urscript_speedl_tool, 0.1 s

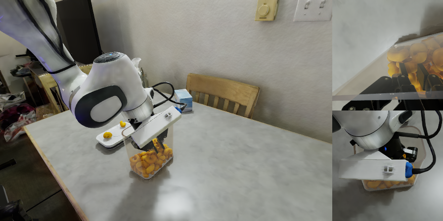R -49 396 483, 25 95 21, -80 32 -50, 22. Camera 451, -3 46 89, 100 6 0

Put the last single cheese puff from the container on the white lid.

speedl(in_tool([0.000, 0.000, 0.000, 0.00, 0.00, 0.00]), a=5)
rq_move(193)
